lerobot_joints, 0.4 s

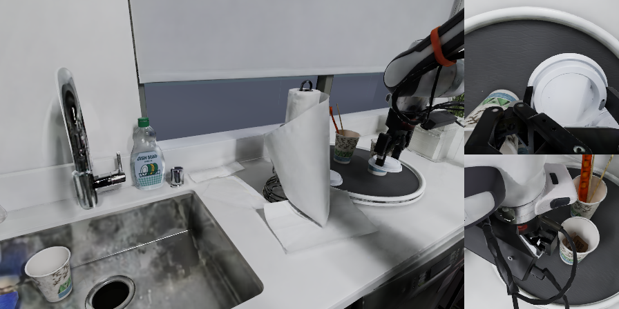R joints -1 20 -14 -112 9 134 -30, 598 -150 109, 2 1 -100, -16 99 1, 77. Camera 123 563 437, 84 -35 -41, -37 -93 3
{"j1.pos": -1.0, "j2.pos": 20.3, "j3.pos": -14.2, "j4.pos": -112.3, "j5.pos": 8.8, "j6.pos": 133.5, "j7.pos": -30.0, "grip.pos": 91}

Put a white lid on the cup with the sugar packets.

{"j1.pos": -4.5, "j2.pos": 24.6, "j3.pos": -15.2, "j4.pos": -93.9, "j5.pos": 7.7, "j6.pos": 118.4, "j7.pos": -31.3, "grip.pos": 43}
